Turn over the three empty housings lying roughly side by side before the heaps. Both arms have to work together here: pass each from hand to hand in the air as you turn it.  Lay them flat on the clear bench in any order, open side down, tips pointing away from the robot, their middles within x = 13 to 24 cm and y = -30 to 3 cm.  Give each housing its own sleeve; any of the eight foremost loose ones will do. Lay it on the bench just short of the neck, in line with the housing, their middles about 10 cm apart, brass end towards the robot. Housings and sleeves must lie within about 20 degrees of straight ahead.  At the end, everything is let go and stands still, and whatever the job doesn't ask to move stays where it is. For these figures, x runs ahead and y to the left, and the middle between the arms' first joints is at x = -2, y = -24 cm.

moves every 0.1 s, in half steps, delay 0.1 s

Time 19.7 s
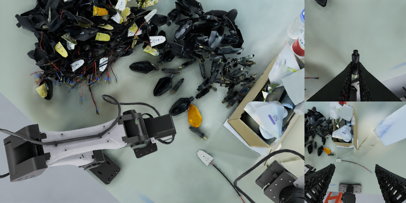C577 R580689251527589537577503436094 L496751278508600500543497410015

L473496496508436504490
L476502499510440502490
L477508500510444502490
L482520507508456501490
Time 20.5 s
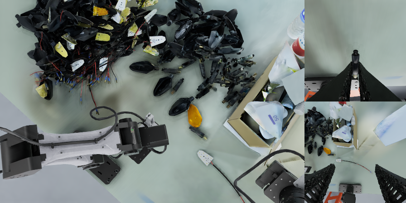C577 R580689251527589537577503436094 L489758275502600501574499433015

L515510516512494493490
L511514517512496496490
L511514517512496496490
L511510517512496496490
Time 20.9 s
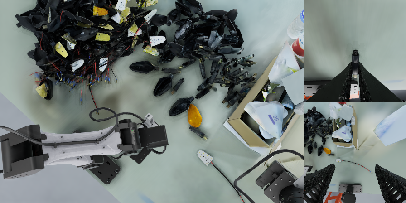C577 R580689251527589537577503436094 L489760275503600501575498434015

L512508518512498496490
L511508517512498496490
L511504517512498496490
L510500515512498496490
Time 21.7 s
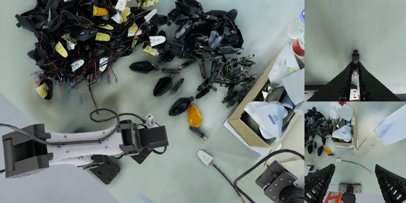C577 R580689251527589537577503436094 L490762276504600502575498434015

L506496513509498498490
L506496511506498498490
L507496505
L505496503
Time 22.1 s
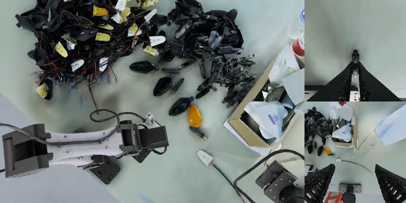C577 R580689251527589537577503436094 L490762277504600506576501435015

L506496501
L504496499
L504498499
L504498499
L504498499
L503498500
L503498500
L503498500
hold
L503498500
L503498500502502499518
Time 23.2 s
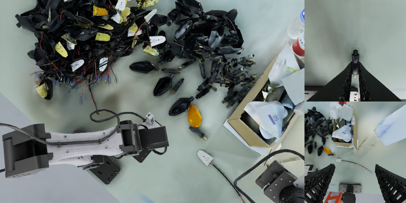C577 R580689251527589537577503436094 L491762277505600507576501435017

L503498500502502499518
L503498500502500499514
hold
hold
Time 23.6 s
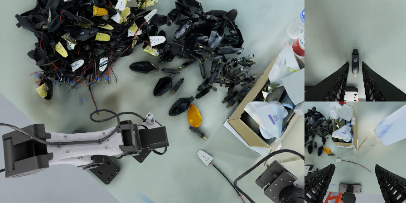C577 R580689251527589537577503436094 L491762277505600507576501435032

hold
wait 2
L501488502
L500478500
L501458502
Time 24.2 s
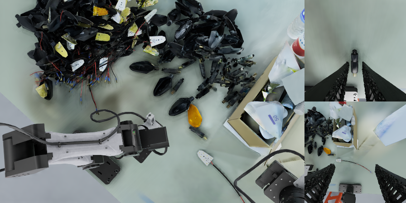C577 R580689251527589537577503436094 L492760277507599507576499435032

L491444502500502503500
L498446514506504501528
L503456526512508496528
L517478543520512489514
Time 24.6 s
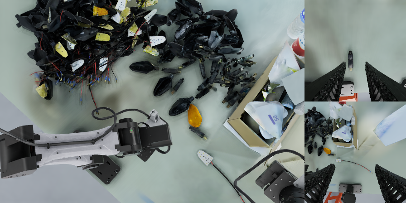C577 R580689251527589537577503436094 L497751280515598511575496434060

L531490557526514484500
L530498550523512487500
L545500553525516480500
L555502561528518475500
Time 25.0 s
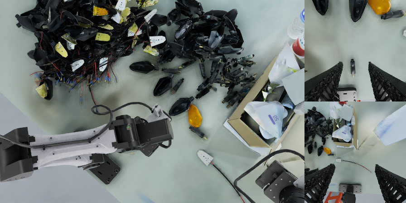C577 R580689251527589537577503436094 L501749286522596519572497430060

L544506552525514480500
L545510553526516479500
L548508554528516477500
L545510553525514480500
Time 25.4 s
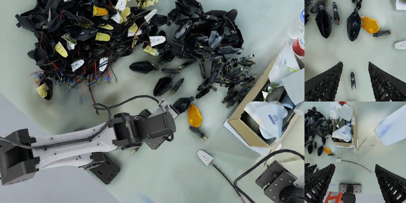C577 R580689251527589537577503436094 L510748294537588530567497426060

L543508547523514481500
L540508543522512482500
L532512536519510485500
L526512533517510489500
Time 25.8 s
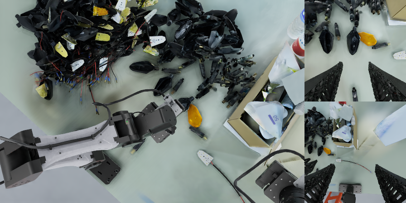C577 R580689251527589537577503436094 L515747299545582535563498423060

L523512528515508490500
L516512523512506493500
L514514520511506494500
L509514521509506495500
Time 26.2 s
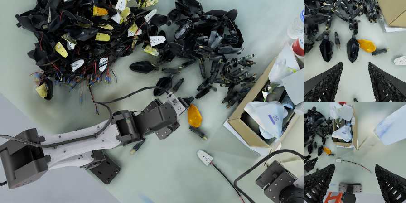C577 R580689251527589537577503436094 L519746302550578538561499421060

L509516521509506495500
L508516517508506494500
L506518511505504496500
L502518506
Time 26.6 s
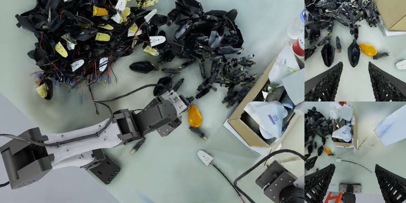C577 R580689251527589537577503436094 L521746304553575540560500420060

L501518504
L497518503
L495520504
L495520504
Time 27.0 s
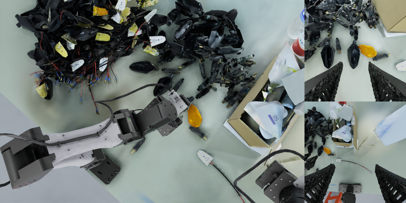C577 R580689251527589537577503436094 L521746305554574541560500420060

L496516501
L500508497
hold
hold
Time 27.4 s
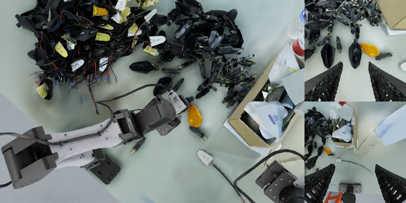C577 R580689251527589537577503436094 L520748305553574541560501420060

hold
hold
hold
hold
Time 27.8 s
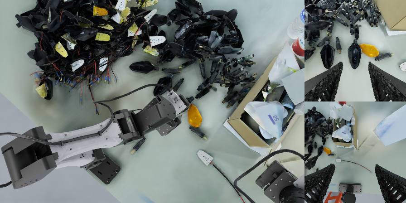C577 R580689251527589537577503436094 L521748305554574541560501420060

L501510502
L501520504
L505534506500502500500
L506536508
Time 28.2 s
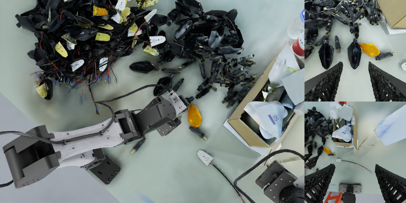C577 R580689251527589537577503436094 L520751305552575540560501420060

L512530508
L516518510503502495500
L517510512503502495500
L516506510503502495500
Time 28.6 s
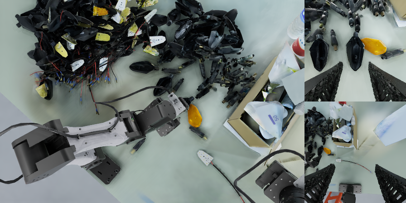C577 R580689251527589537577503436094 L521757306552576539559501419060

L512508508503502495500
L509508505
L508510504
L509510505
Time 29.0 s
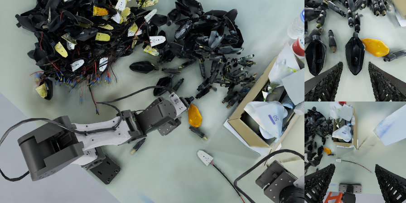C577 R580689251527589537577503436094 L522759306553575539558501419060

L507506505
L505500503
L505496503
L505496503
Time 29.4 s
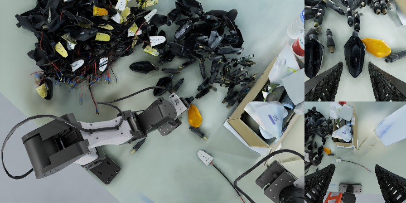C577 R580689251527589537577503436094 L522761306553575539558501419060

L503498503
hold
hold
hold
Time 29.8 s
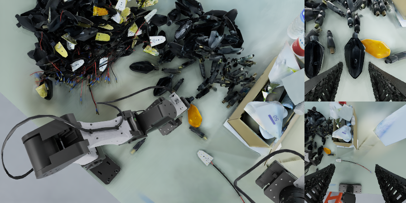C577 R580689251527589537577503436094 L522760307554574540558501419060

hold
L500500500500500500493
L500498500500500500493
L500500500500500500486
L500500500500500500486
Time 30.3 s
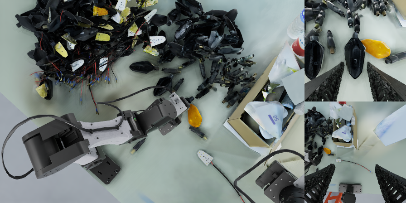C577 R580689251527589537577503436094 L522760307554574540558501419045

L500500500500500500486
L500500500500500500486
L500500500500500500486
L500500500500500500486
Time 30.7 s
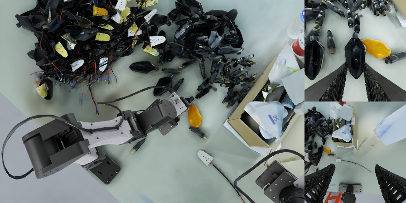C577 R580689251527589537577503436094 L522760307554574540558501419037

L500500500500500500493
L500498500500500500493
L500488500500500500493
L500478500
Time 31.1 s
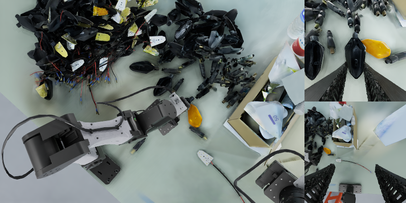C577 R580689251527589537577503436094 L522760307554574540558501419037

L502454499497498500490
L502432499494496499490
L509424498484492500490
L511432494473486501490
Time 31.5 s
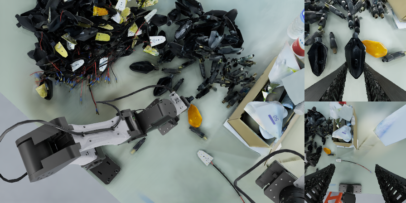C577 R580689251527589537577503436094 L523753307554574539558500419037

L502456486459480507490
L494472477451476509490
L491480473445474511490
L492486471442472511490
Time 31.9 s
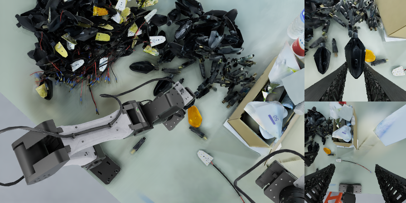C577 R580689251527589537577503436094 L525746306551581530565486425037

R494506505503494497493 L492486468440472512490
R488510510506490498493 L494482467439472511490
R474522521513478494490 L495480465439472511490
R461524534522466490494 L495478465439470511490
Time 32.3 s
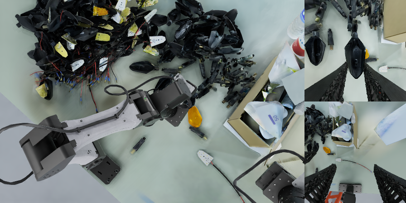C577 R579692251525589537578504438085 L526744304546588514574471440037

R450524546531456485500 L495476463440472512490
R450520556537450483500 L494474461440472512490
R452520562539446481500 L494472461439472511490
R453520566541444480500 L494472461439472511490
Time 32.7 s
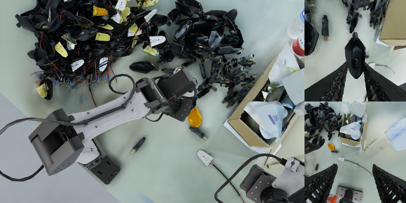C577 R571701255519584551589508454083 L528741302543590497582460458037

R450518566541444480500 L494472461438472512490
R447516565542444479500 L496470460438472512490
R447512565543444480500 L495468458438472512490
R446514564543444480500 L496466457438472512490
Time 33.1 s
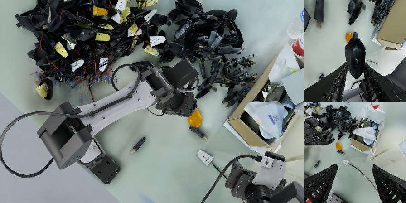C577 R562709261508575566597509478083 L529738300542588480587454480037

R445512562543444480500 L496462457436474513490
R442512562545444479500 L497462458436474513490
R441510561545444479500 L497460458436472513490
R442510559548444480500 L496460457433472513490
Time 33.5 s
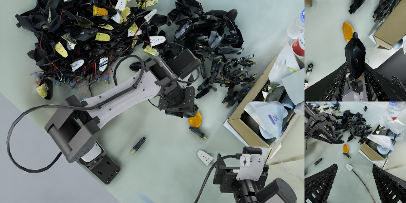C577 R554717268494565576600506503083 L530735297544583465589454503037

R441508558548444480500 L498458456433472513490
R441508555548444480500 L499456457433472513490
R440508556548444480500 L500454459433474513490
R440512553546444481500 L501452460433474513490
